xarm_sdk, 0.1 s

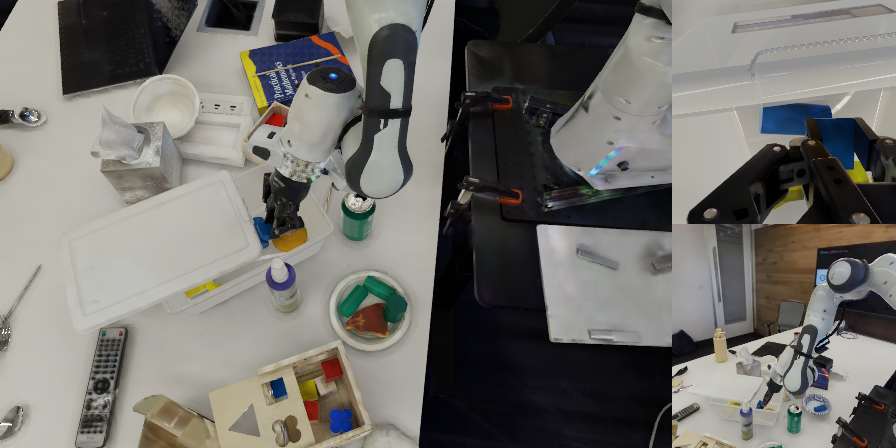R 564 144 62, 32 27 -91, -50 86 8, 29. Camera 410 547 894, 3 -45 -89, -100 -8 0
arm.set_servo_cartesian([563.5, 144.2, 61.8, 174.8, 24.1, -152.2])
arm.set_gripper_position(279)

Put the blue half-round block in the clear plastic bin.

arm.set_servo_cartesian([570.8, 147.0, 51.3, 175.9, 24.1, -151.7])
arm.set_gripper_position(0)
